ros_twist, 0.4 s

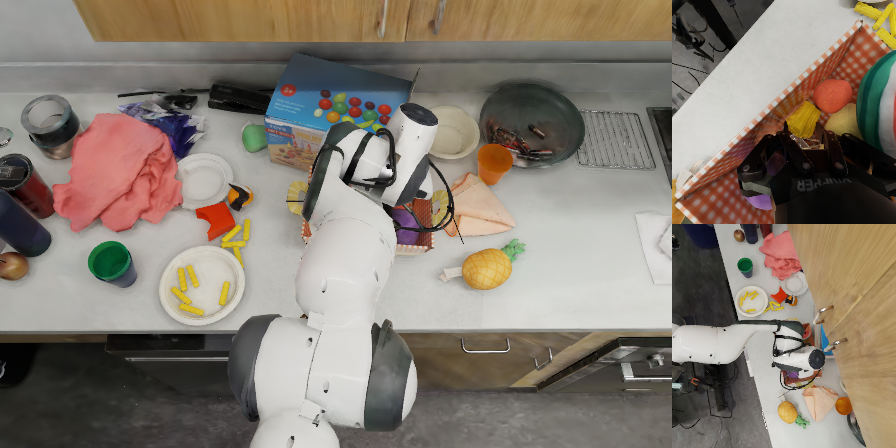R 672 -90 32, -19 24 -95, 71 70 4, 51. Camera 157 -56 1073, 46 2 -89, 4 -100 0

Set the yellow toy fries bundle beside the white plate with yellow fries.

twist: {linear: {x: -0.025, y: -0.010, z: 0.151}, angular: {x: -0.15, y: -0.12, z: 0.00}}
gripper: {position: 0.011}
